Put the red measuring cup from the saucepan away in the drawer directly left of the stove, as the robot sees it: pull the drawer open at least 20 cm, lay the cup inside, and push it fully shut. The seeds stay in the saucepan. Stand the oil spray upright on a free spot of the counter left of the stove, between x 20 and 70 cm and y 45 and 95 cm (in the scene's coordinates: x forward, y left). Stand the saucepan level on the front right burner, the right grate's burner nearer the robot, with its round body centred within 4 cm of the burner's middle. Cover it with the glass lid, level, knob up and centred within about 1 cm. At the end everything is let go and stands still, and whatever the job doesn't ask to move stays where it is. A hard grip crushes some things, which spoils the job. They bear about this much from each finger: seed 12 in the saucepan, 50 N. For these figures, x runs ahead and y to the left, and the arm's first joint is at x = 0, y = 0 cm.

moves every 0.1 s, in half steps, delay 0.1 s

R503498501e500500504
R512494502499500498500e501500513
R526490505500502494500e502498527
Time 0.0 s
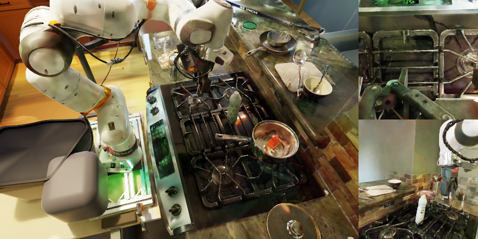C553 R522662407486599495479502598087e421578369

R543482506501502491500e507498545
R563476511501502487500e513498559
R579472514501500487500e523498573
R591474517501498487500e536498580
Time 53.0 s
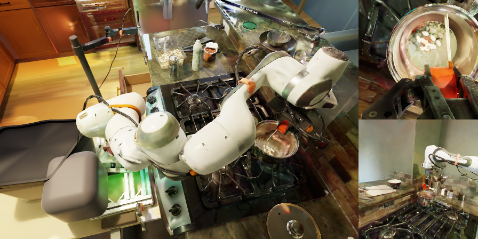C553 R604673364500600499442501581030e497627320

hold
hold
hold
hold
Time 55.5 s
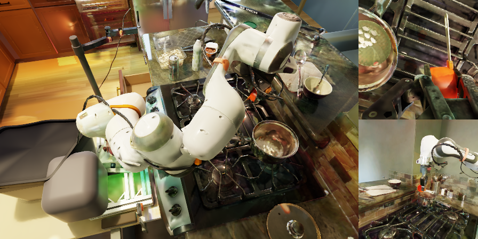C553 R578665400500600501444499583030e496625320

R442494564500508500490
R434494572501508502490
R447496560500506500490
R445498561502506499490
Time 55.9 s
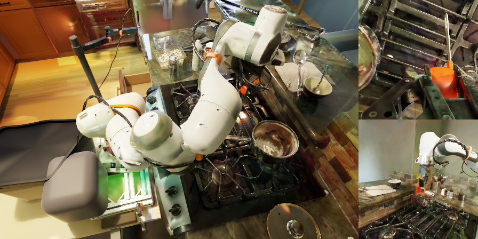C553 R571665408499600501445498583030e496624320

R440500565504506500490
R431502571504506500490
R443502557504504500490
R439506559
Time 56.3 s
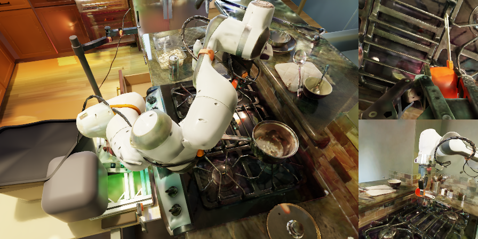C553 R563664416499600503445497583030e496623321

R434510561505504502490
R424512569507504501490
R437510558507504501490
R432512557509502501490
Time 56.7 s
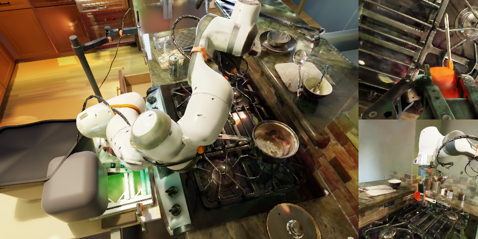C553 R554666423499600504444496582030e496623321

R428514557510502503490
R418518563512502504490
R430516552510502504490
R426518553512502504490
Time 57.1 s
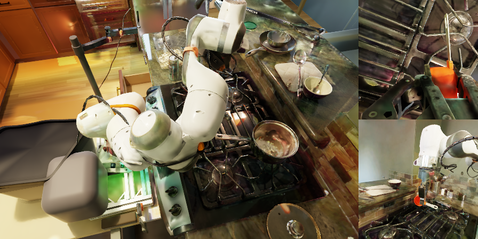C553 R545668430499600506442495581030e496623321

R421520555515500505490
R412522561516500507490
R425518549513502506490
R421520551513502506490e508528493
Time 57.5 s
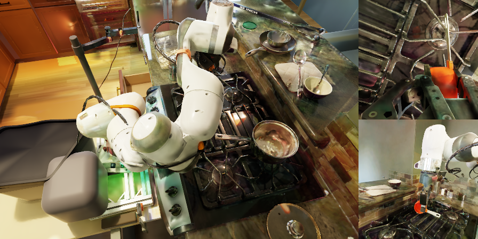C553 R535671437498600510440491580030e497625320

R418520554515500505490e510530494
R410522560517498506490
R426518551515500505490
R424518552515500505490
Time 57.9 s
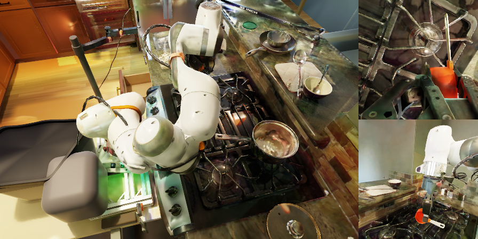C553 R525674442497599513438488578030e498627320

R423520555514500503490
R416524559514500503490
R431520549513500501490
R429524550514500503490
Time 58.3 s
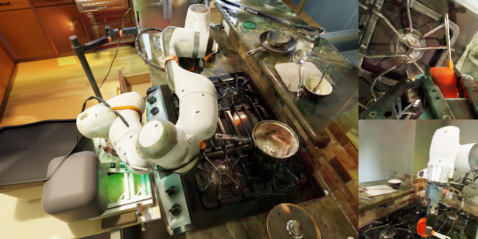C553 R515677448495598517436484575030e499629320

R426526553514500503490
R417530557515500505490
R429526550512500504490
R426526551512500504490
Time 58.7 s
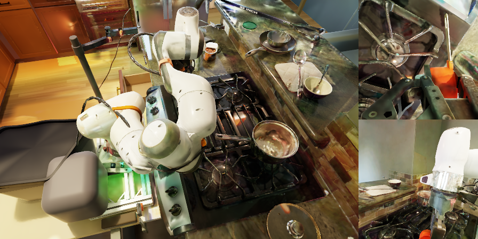C553 R504680455495598522434481573030e501631322

R422526553515500505490
R415530558515500505490
R429526548513500506490
R424526548513500506490
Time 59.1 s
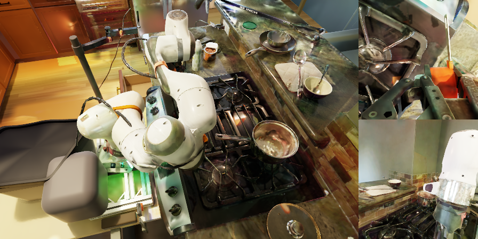C553 R496683460495597525432478570030e503631324

R421526551515500505490
R412530555515500505490
R425526545513500506490
R424528546511500506490
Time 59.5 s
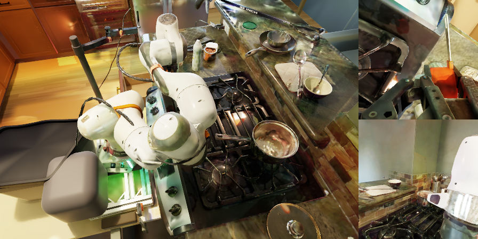C553 R486687466494595530431474567030e506632328

R422530548513500506490
R416534553512498504490
R429530543510500504490
R429534543510498503490e523488553
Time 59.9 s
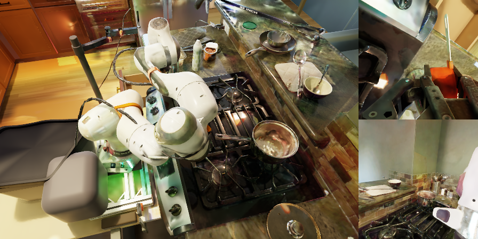C553 R476691472492593535429470564030e510633333

R429538548509498501490
R422544553511496500490
R433538542509498501490
R434542544509496501490
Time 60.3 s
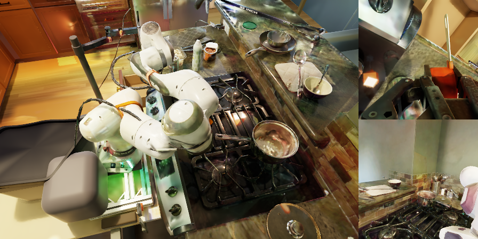C553 R465696479491592539426468559030e514634342

R436548545508496499490
R432556551510494498490
R442546543506496500490
R445550546506494500490
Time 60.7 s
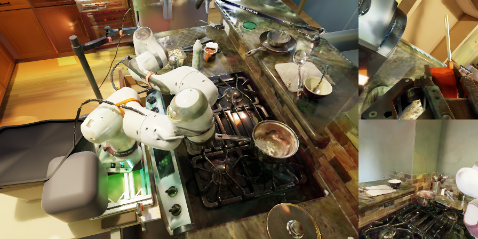C553 R458702483491590542423467555030e517633350

R450554552507492497490
R450564557509490494490
R456552546507492497490
R458556547507492497490
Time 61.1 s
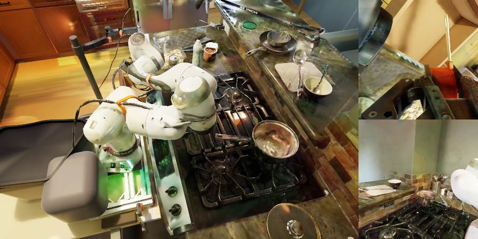C553 R451710489492589544419468549030e520634362

R464562549507490495490
R464574551506488493490
R468560543505490496490
R466562544504488494490
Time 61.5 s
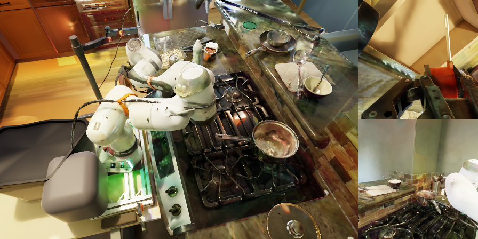C553 R447720495493589546414471543030e521636374

R467564546501486493490
R464574549501482493490
R467560541500486496490
R465564542495482493490
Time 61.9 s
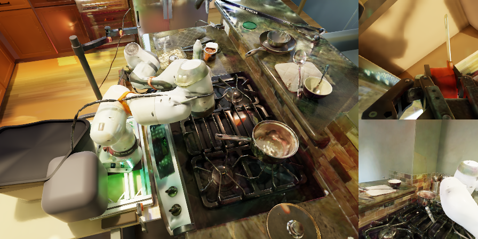C553 R444730501495589545410477537030e520638386

R465568542492478490490
R465574542489476489490
R467582541480472487490
R467586537472470483490
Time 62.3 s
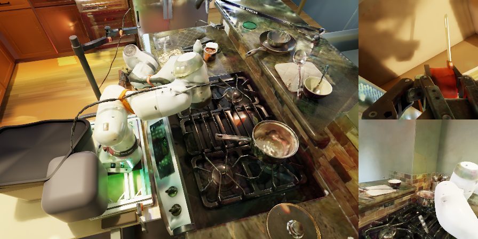C553 R441741507498592540405486527030e516640400

R468588532463470483490
R467590530459470484490
R469590525466476490490
R474586517474482495490
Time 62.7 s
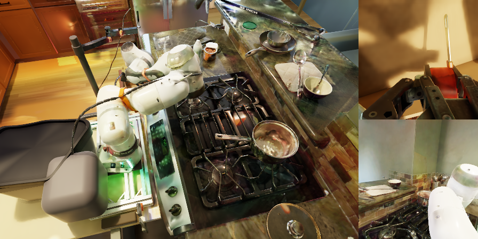C553 R439751511503597526401499516030e511642413

R480578508483488500490
R485570500486492503490
R485558495489496504490
R485548495489496504490
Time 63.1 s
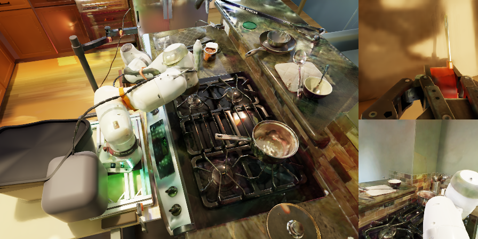C553 R438761513505598518401504510030e507647421

R483536496491498504490
R481530497493498503490
R481530497495498504490
R483530496
